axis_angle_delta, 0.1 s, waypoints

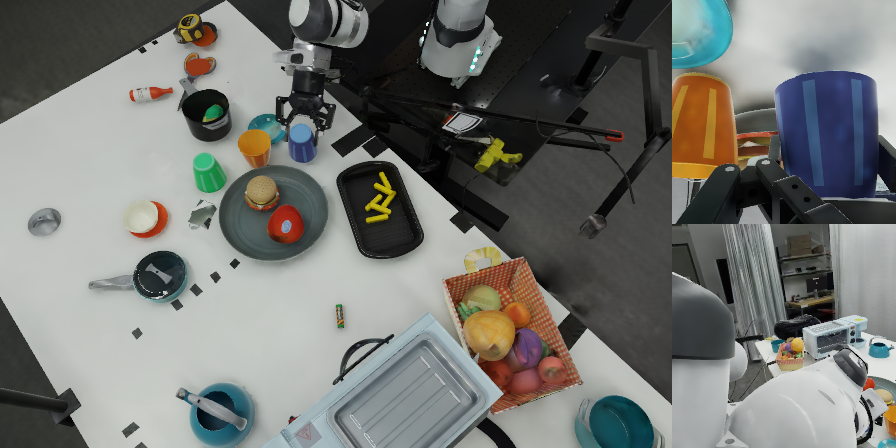R 447 -121 70, 65 36 -67, -47 88 1, 66. Camera 968 416 1081, -35 -29 -89, -63 77 0

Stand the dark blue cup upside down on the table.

position: 0.3 0.1 -0.6; rotation: 0.44 -0.88 0.14 6.7; gripper: 2.7
